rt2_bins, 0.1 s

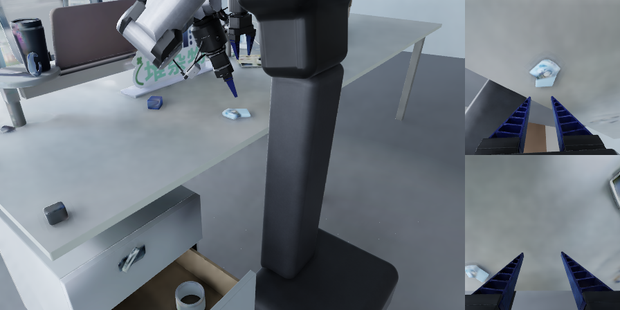R 366 -270 371, 0 -1 -100, 5 -100 1, 71. L 185 1 342, -21 -25 -95, 74 -67 1, 40. Camera -506 823 754, 55 -66 -51, -76 -65 0

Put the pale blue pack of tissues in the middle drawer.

0 128 128 128 128 128 128 79 128 126 128 126 129 127 153
